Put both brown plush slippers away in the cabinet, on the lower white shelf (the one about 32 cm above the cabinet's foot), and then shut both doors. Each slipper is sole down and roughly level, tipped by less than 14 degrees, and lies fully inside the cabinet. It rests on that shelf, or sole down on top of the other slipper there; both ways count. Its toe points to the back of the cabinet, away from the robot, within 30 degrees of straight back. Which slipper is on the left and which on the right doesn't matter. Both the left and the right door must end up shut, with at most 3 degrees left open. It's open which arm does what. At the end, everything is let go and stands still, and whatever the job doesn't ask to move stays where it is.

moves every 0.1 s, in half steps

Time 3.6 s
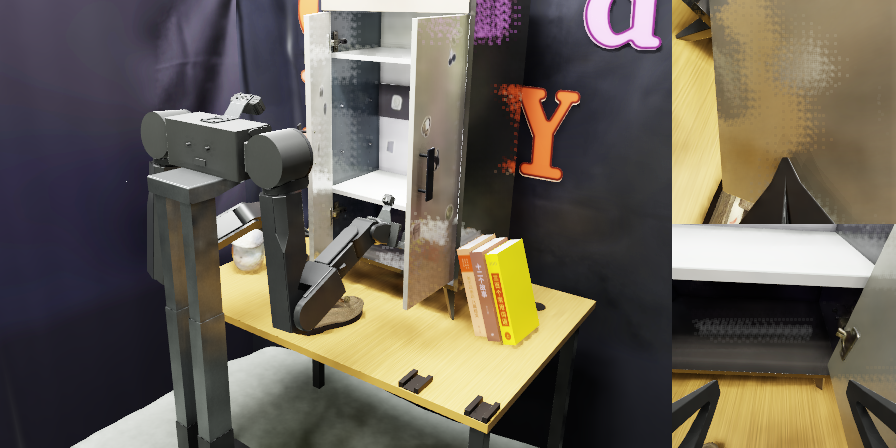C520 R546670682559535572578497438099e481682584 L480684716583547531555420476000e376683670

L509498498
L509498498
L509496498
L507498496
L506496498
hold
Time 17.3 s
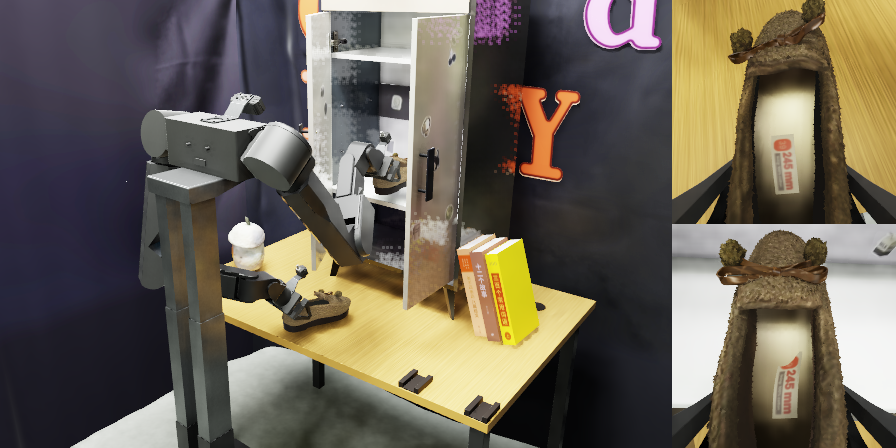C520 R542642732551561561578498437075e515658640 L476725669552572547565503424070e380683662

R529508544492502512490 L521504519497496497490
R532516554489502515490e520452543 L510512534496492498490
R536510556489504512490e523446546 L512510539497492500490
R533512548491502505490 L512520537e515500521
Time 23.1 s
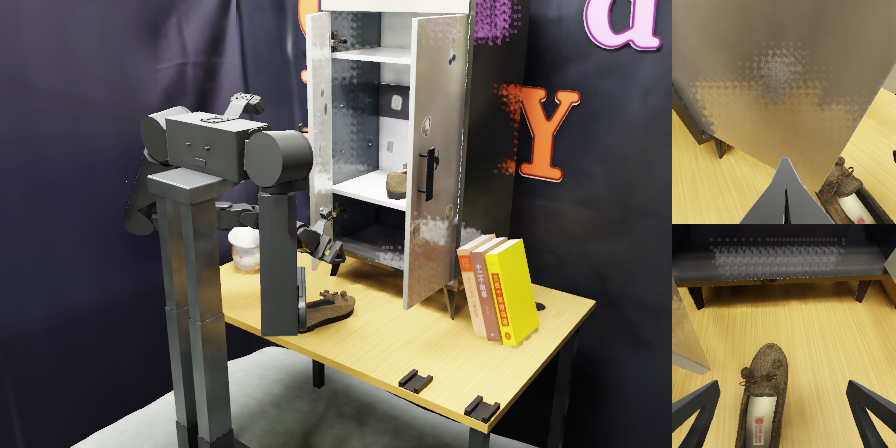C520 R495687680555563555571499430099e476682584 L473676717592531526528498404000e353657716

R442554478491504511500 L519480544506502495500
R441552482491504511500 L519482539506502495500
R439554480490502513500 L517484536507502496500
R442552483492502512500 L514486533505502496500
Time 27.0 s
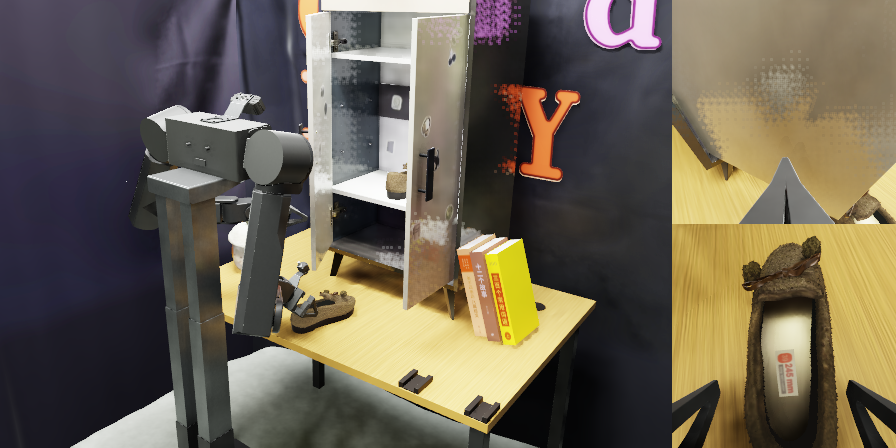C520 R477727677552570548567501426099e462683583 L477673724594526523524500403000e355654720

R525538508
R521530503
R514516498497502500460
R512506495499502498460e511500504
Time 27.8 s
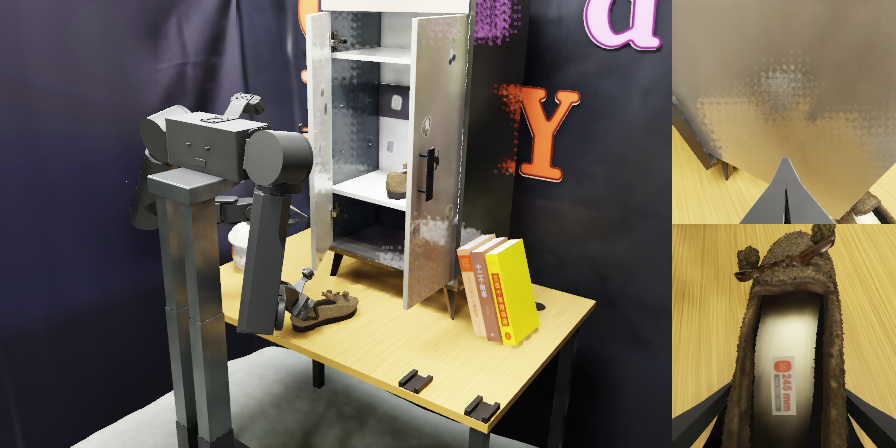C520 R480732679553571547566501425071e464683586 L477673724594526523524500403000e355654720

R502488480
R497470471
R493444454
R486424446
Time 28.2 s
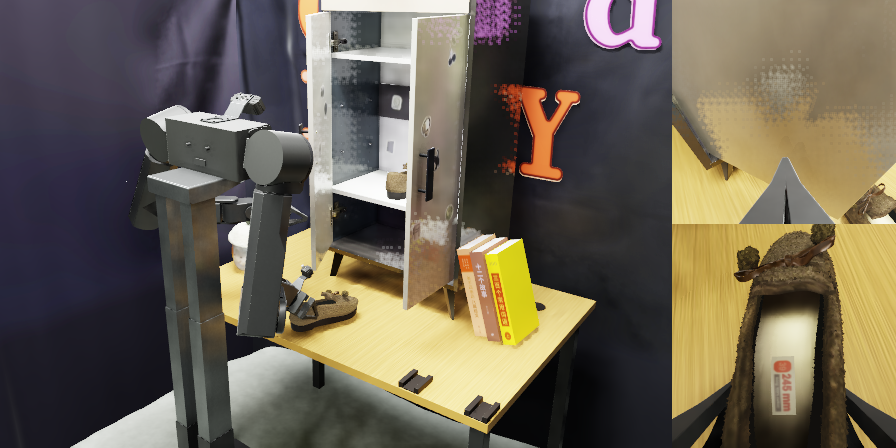C520 R480729673553572544566498425071e465682582 L477673724594526523524500403000e355654720

R490442469507498499490
R498470494507498499490
R504486505
R504488505
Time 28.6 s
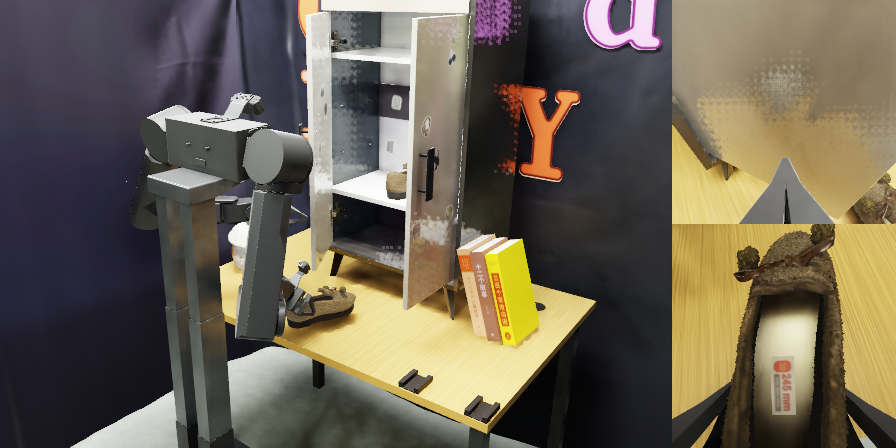C520 R478723668552572546567499425071e465681576 L477673724594526523524500403000e355654720

R504488505
R504488505
R505490503
R504494502
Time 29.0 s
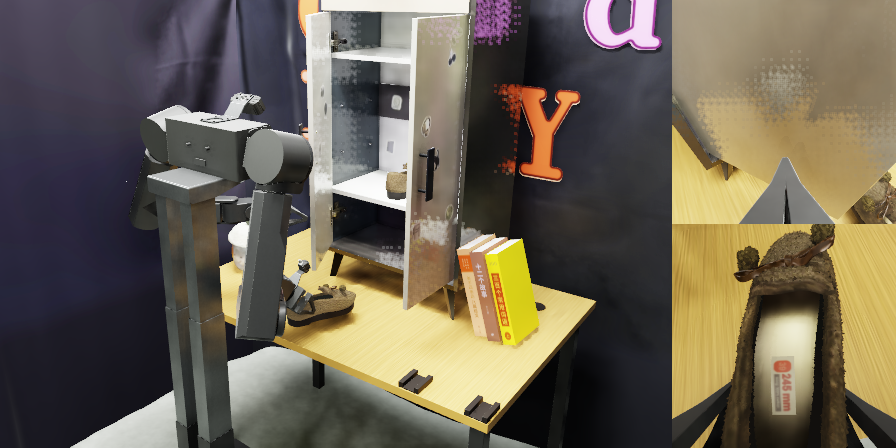C520 R478722669552572546567500425071e465681576 L477673724594526523524500403000e355654720

R504496502
R503498503
hold
hold
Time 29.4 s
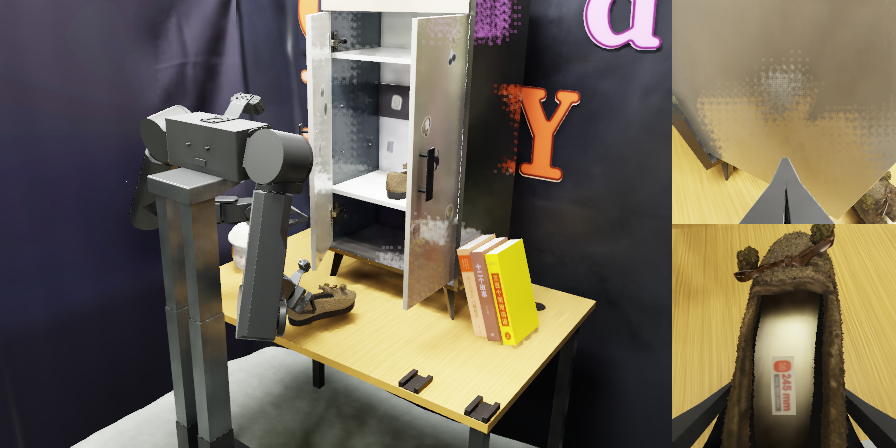C520 R478722669552571547567500426071e465681576 L477673724594526523524500403000e355654720

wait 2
R505476496500502497490
R510454494499502493490
R516420494502500490490
R520402493503500487490
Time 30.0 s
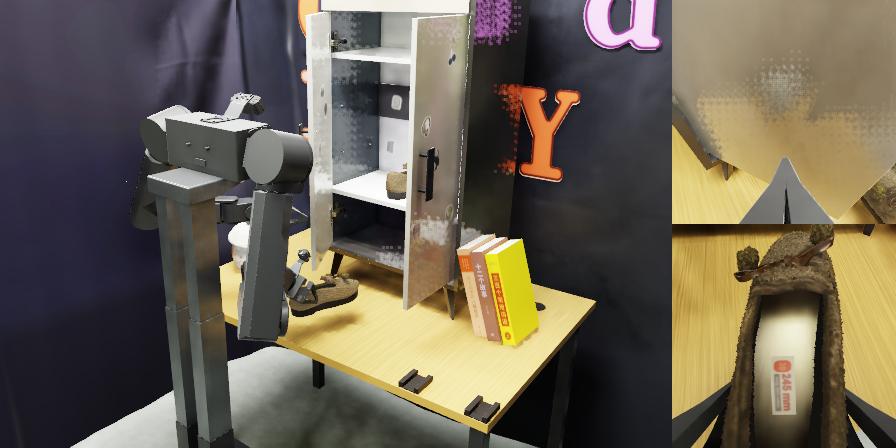C520 R480714668556569545567494426071e466681576 L477673724594526523524500403000e355654720

R530388498506502485490
R531386500504502486490
R538388502504504486490
R549388503506506485490e486502512
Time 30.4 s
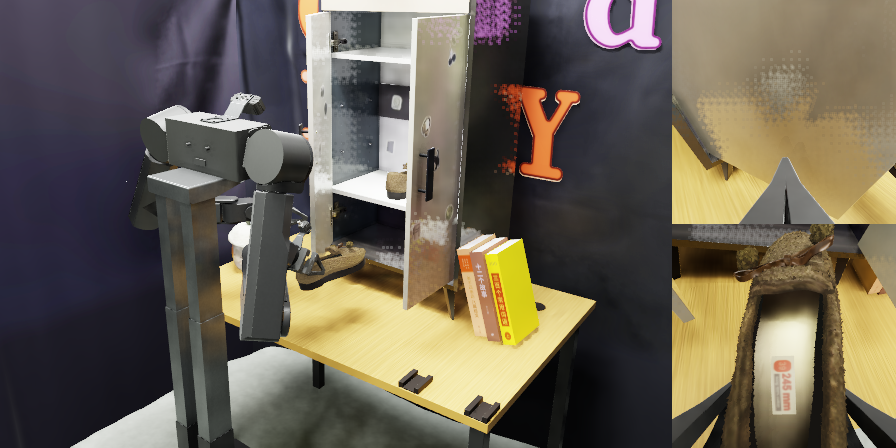C520 R487689667565560546566484427071e468681576 L477673724594526523524500403000e355654720

R560390510506506485490
R560390512506508485490
R570394525507506481490e505510550
R575402531507504481490e508510556
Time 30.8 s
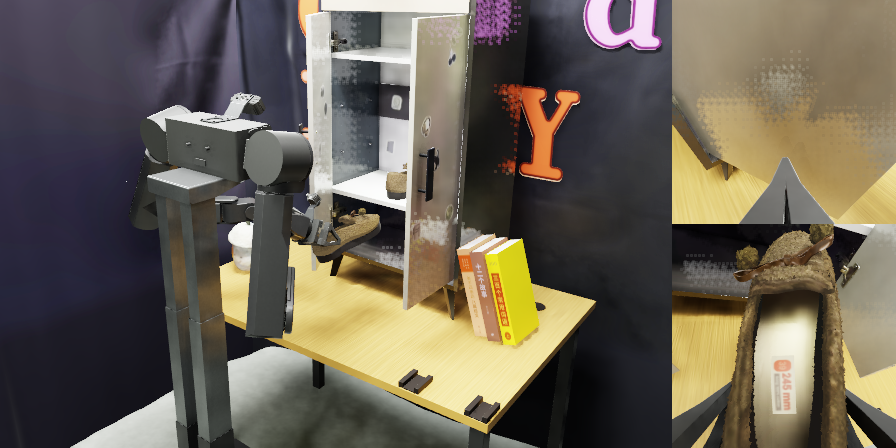C520 R498669671573550546564474427071e471682583 L477673724594526523524500403000e355654720

R584418534507506484490
R591426541507504484490
R581442541505502488490e541502562
R571458529502504490490e521500547
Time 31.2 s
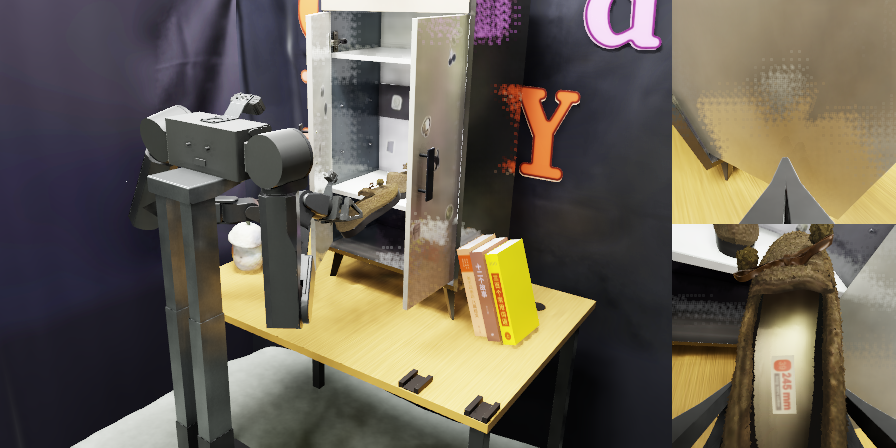C520 R512655680578539548561469427071e479683594 L477673724594526523524500403000e355654720

R560474525503504500490
R538484523
R546480524
R553488529e516496541
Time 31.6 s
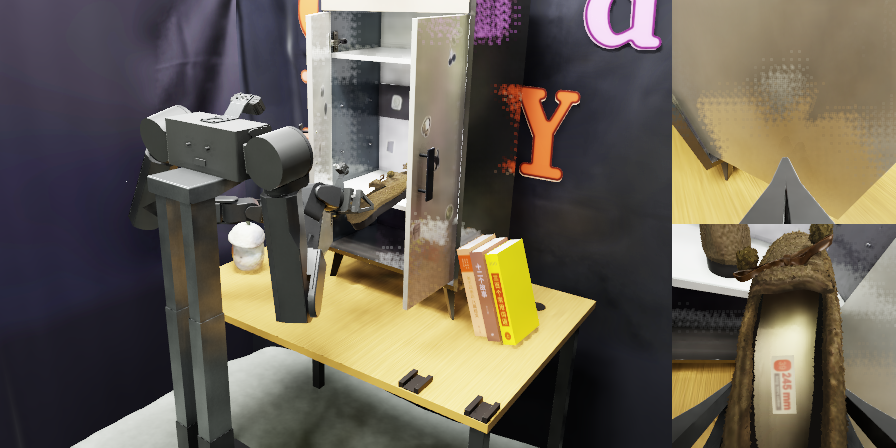C520 R522650685578538549561469427071e485682601 L477673724594526523524500403000e355654720

R568476537501502502490e525492552
R546484524504504505490
R540490526501502507490
R548494536499498511490
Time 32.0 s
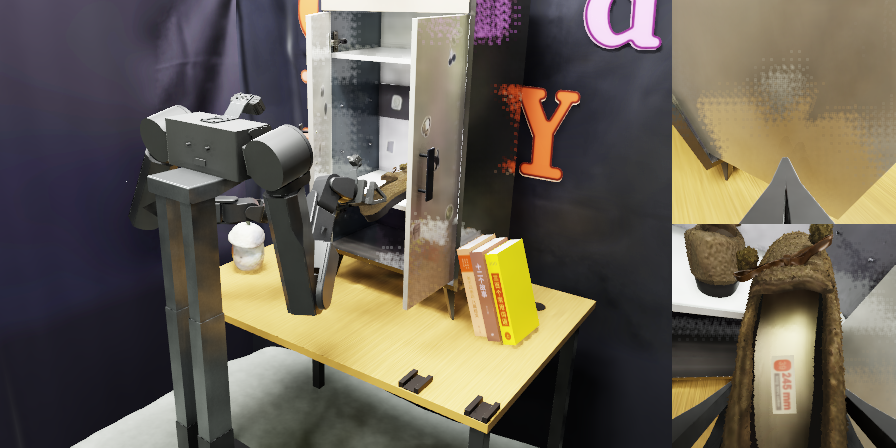C520 R531646691577540550562471428071e490680609 L477673724594526523524500403000e355654720

R566480541502500509490
R549486524502504506490e514490538
R549498521499502508490e511490532
R553504532500500516490
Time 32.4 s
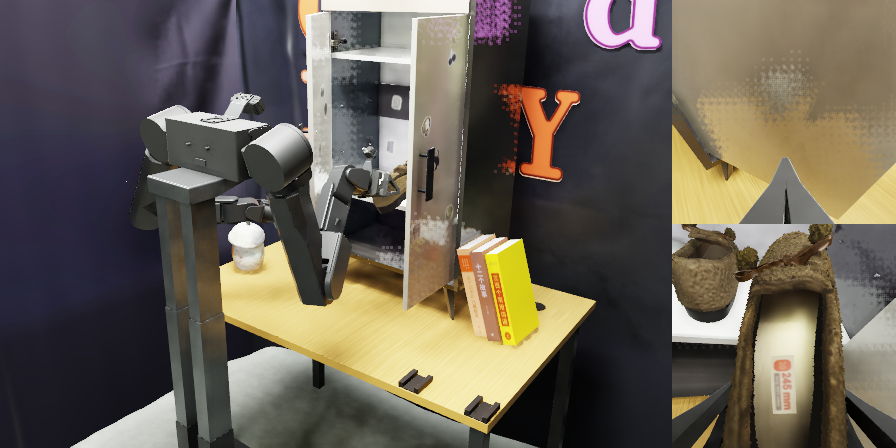C520 R540643697575542552565473428071e496677616 L477673724594526523524500403000e355654720

R564492545501500517490
R546492530502500512490
R546500527500500513490
R552510534498496520490
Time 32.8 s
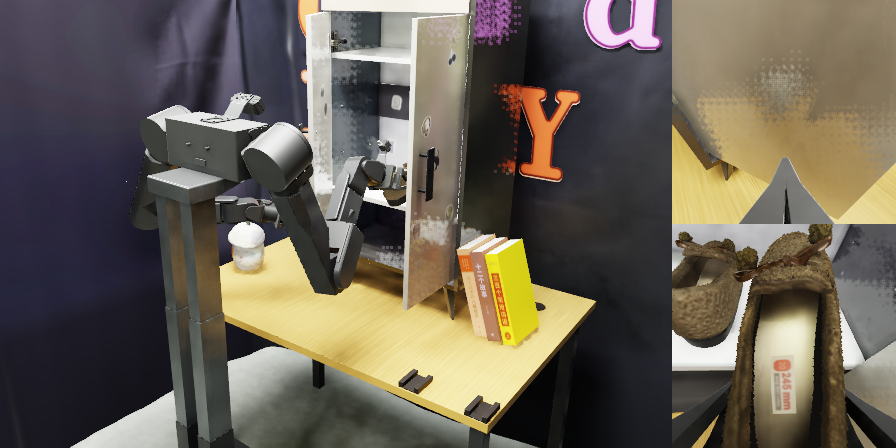C520 R548641705569548554569480430071e503673623 L477673724594526523524500403000e355654720

R572502542497498518490
R555496522499500511490
R554508520497500515490
R557520531496494524490
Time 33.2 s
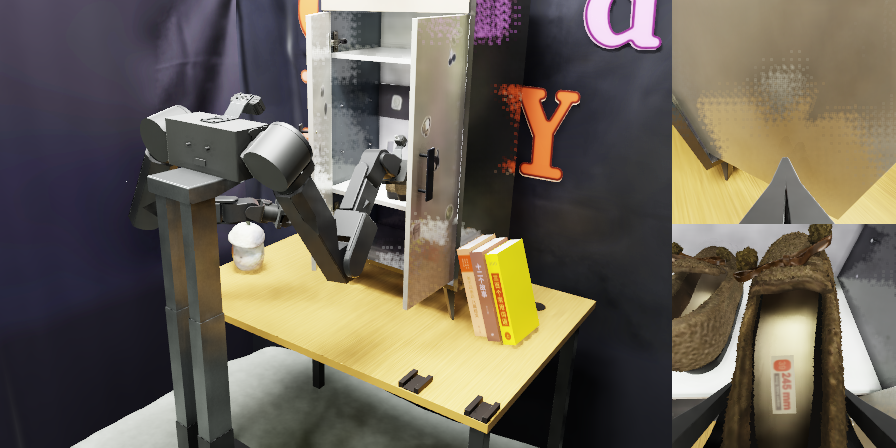C520 R557640712561555557574487434071e510667629 L477673724594526523524500403000e355654720

R572516539495494525490
R555506519497500515490
R551520517494500515490
R551534530492494522490
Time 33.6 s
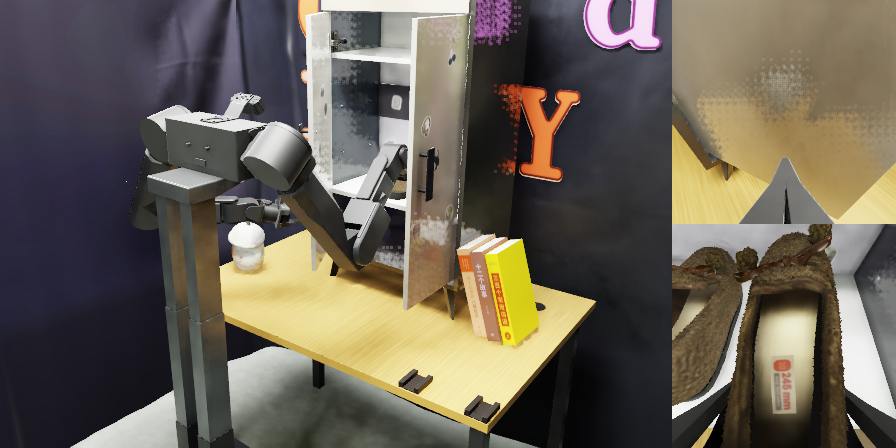C520 R565640717554561558577492437071e515662633 L477673724594526523524500403000e355654720

R558530529492496522490
R556530521494500518490
R546544524496498517490
R533552517496500514490
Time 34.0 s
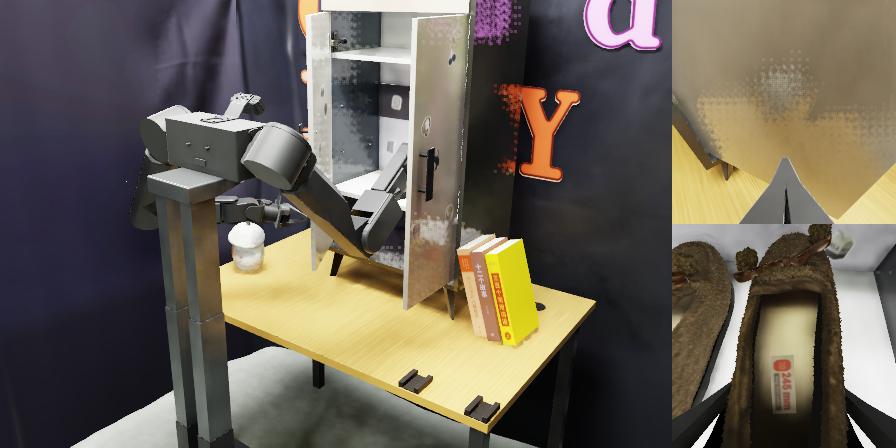C520 R574645724546568558580497440071e521655637 L477673724594526523524500403000e355654720

R522548508496502511490
R513528500498502507531
R507514496499502506531
R506506495501502504526
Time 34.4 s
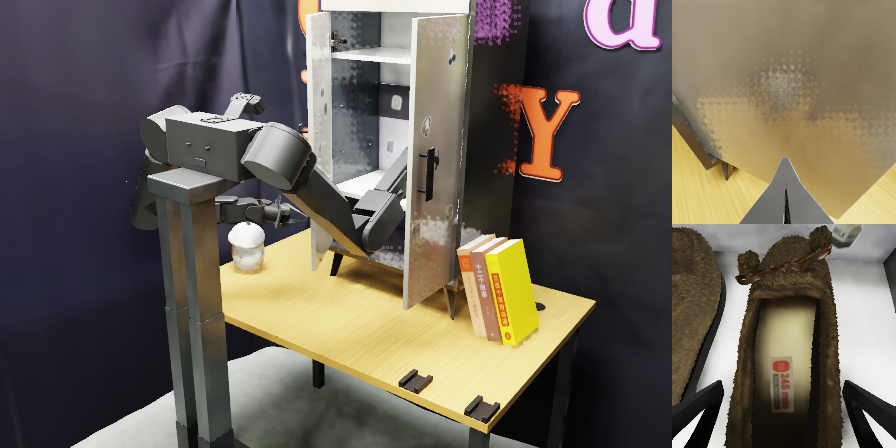C520 R576649726544570556580498440096e522654638 L477673724594526523524500403000e355654720

R506510495499500506507
R506512495
R506510495
R503510495
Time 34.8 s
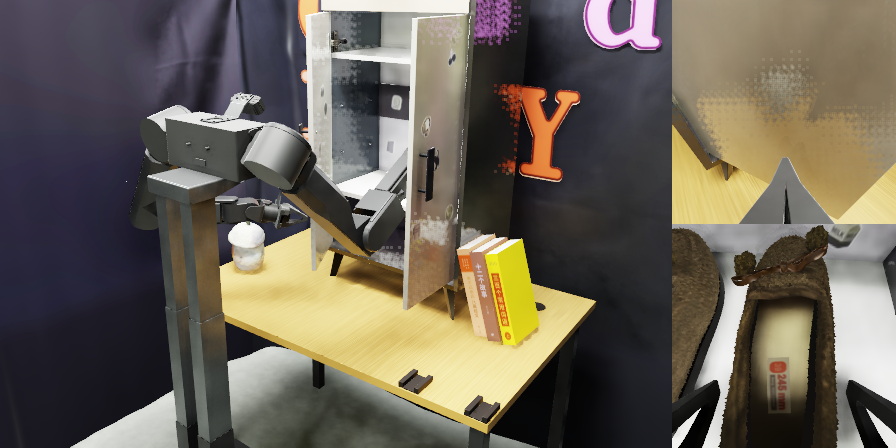C520 R577650725543570557580499440099e522654638 L477673724594526523524500403000e355654720

R495498491503500500500
R490484485506500498500
R481462474512500493500
R476450468517500489500
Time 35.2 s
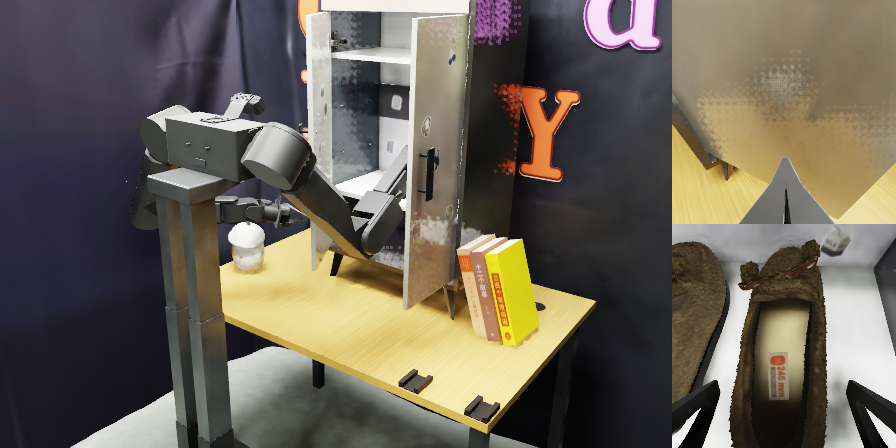C520 R575645723545566560580500440099e521656636 L477673724594526523524500403000e355654720

R471438462518500485500
R467430457520500483500
R478454471514500488500
R490484488506500498500
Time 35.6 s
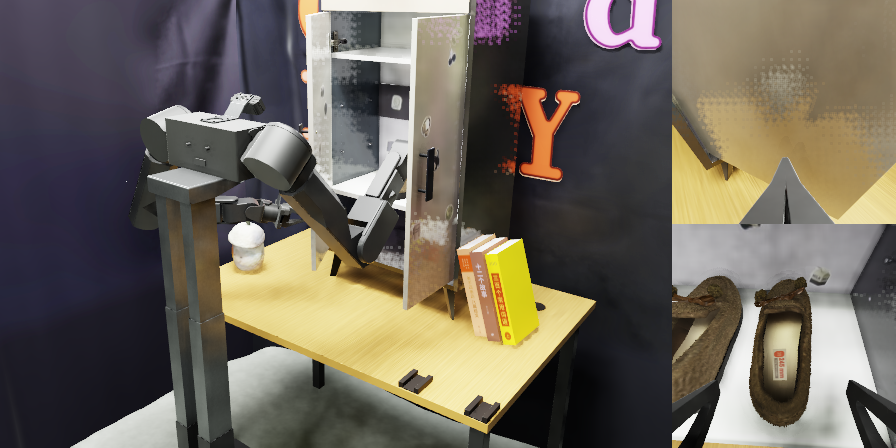C520 R571634717551555566580499440099e519660632 L477673724594526523524500403000e355654720

R497502497
R497504497
R496504498
R497504500
R499506498
R499504498
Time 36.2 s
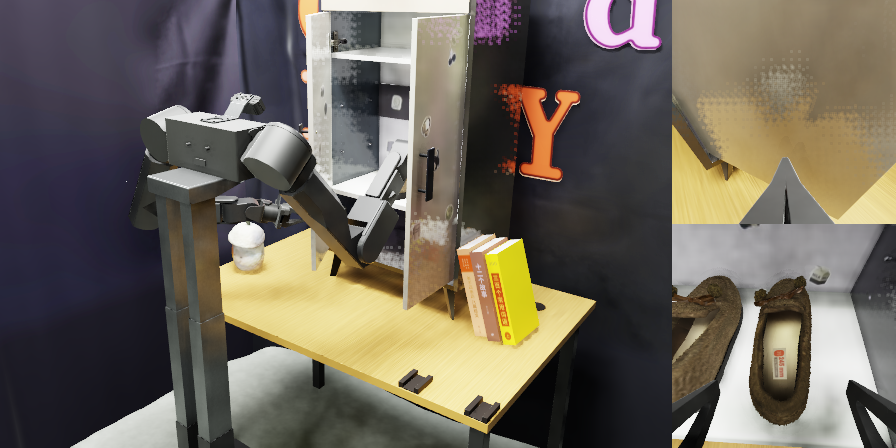C520 R571635717550556566580500440099e519660632 L477673724594526523524500403000e355654720

R499504498
hold
hold
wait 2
R483504483502500499500
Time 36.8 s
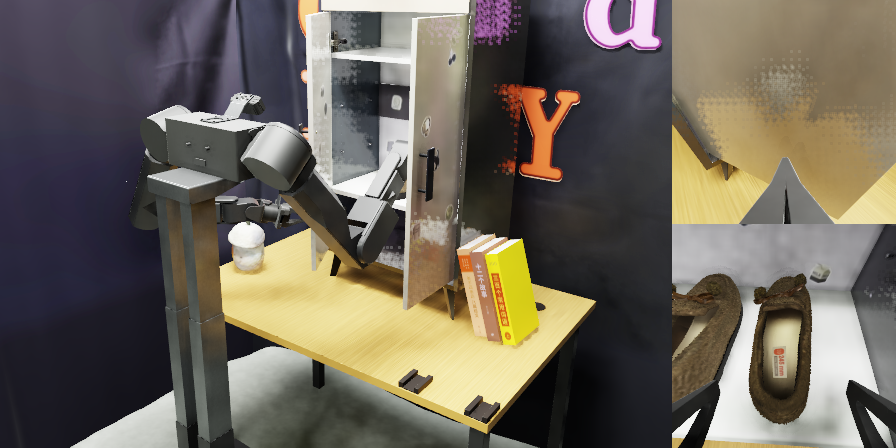C520 R570635716550556566580500440099e518661631 L477673724594526523524500403000e355654720

R466510466503498497500
R452514452505498496500
R452510446505498496500
R451504444505498493500
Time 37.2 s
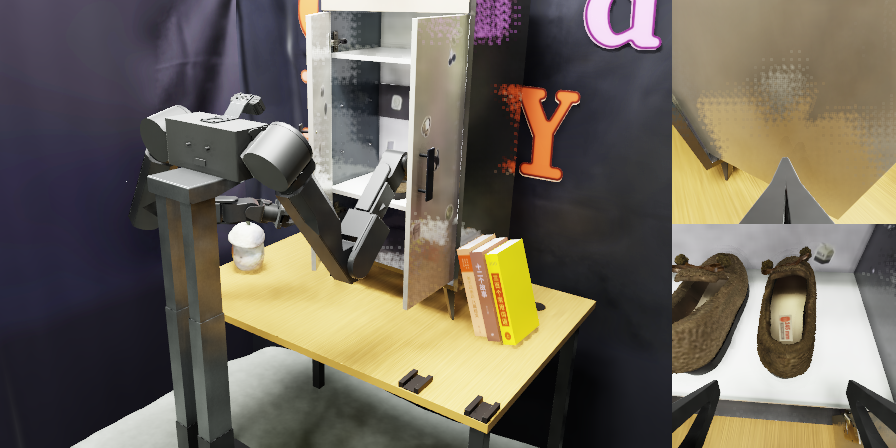C520 R561640707549554568581501441099e512668624 L477673724594526523524500403000e355654720

R471496465505498493500
R471500462503498495500
R463502453505498496500
R453508440506498495500
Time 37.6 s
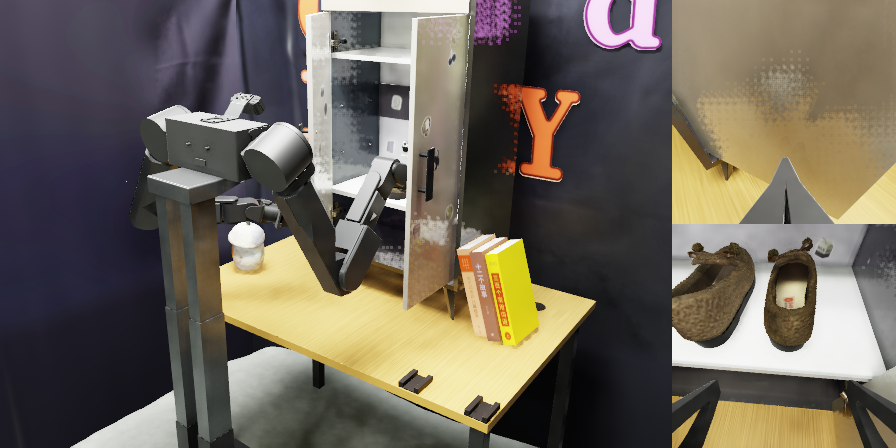C520 R554641699549552570582501442099e507673616 L477673724594526523524500403000e355654720

R467508460e486516449
R469502460e492512450
R461498457504496492500
R442512449505492493500
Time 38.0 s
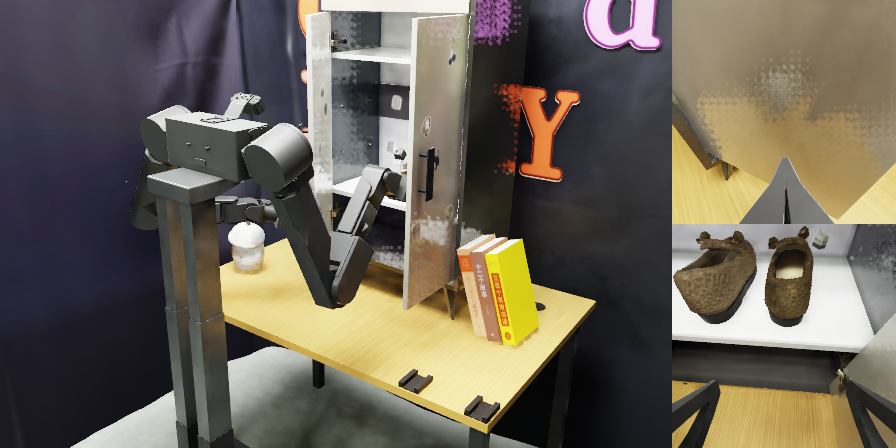C520 R548644690549549572582501443099e502677606 L477673724594526523524500403000e355654720

R461516462
R468504462502498496492
R466498456506498495492
R454512439505496496495
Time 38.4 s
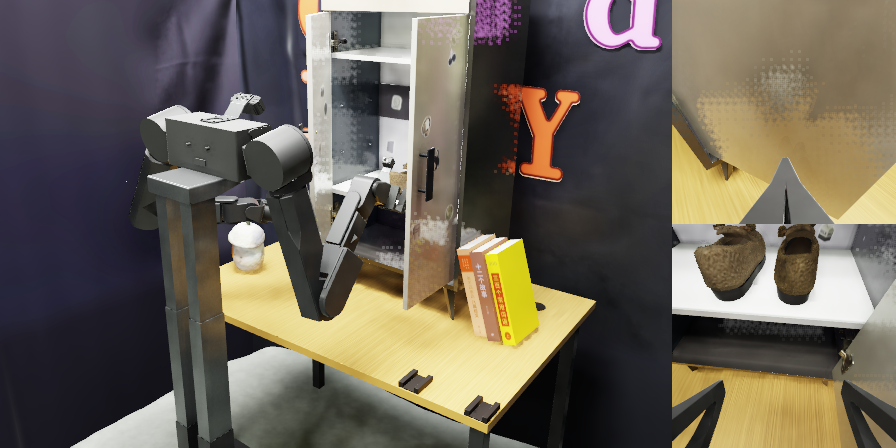C520 R540647681548547574584502445091e495679595 L477673724594526523524500403000e355654720

R468514456e477502436
R474504457502500496488e481498440
R466502456505496493488
R451520442503494497494
